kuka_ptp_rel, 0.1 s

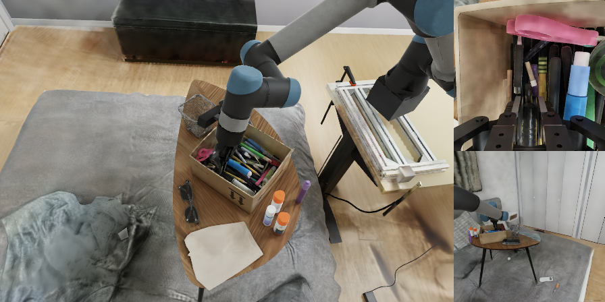R joints -187 -44 73 -136 -79 54, 833 78 69, 31 14 -94, -81 -48 -34, 13. Camera 1004 483 783, -24 -51 -82, -90 43 0

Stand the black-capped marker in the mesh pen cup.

GRIP(0.0)
